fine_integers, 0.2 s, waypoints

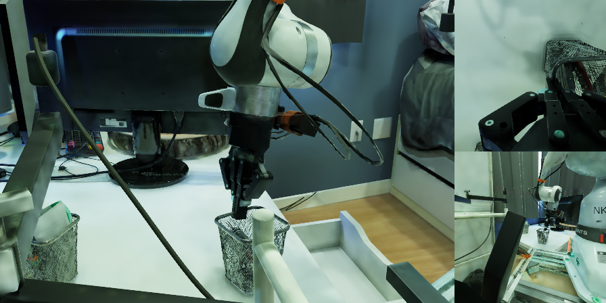R 373 213 112, -7 22 -97, -98 15 11, 4. Camera -189 719 514, 71 -60 -36, -65 -76 0
37308,21346,11191,-19661,23096,3330,438

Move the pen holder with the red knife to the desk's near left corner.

37291,21336,11184,-19662,23099,3331,277
